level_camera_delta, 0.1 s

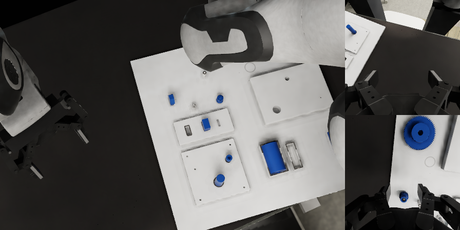R 104 951 464, -2 100 2, 40 2 -92, 49. L -184 828 193, 30 88 -37, -77 0 -64, 85. Camera 1017, 0 95 30, 100 0 0

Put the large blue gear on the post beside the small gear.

R571496506498467498499 L500500500500500500501
